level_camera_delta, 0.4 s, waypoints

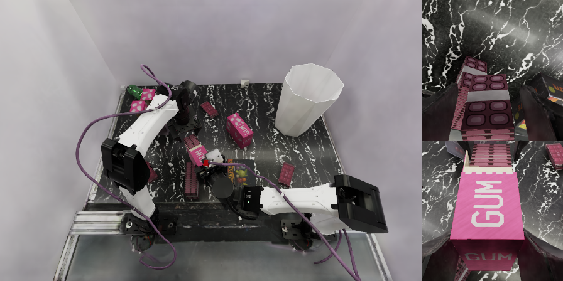R -42 650 295, -49 15 86, 87 -1 49, 54. L -112 672 428, -6 98 20, 90 -3 43, 66. Camera 850, -2 86 51, 100 2 0

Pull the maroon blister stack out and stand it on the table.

R500498501500501499460 L504498492507499505501
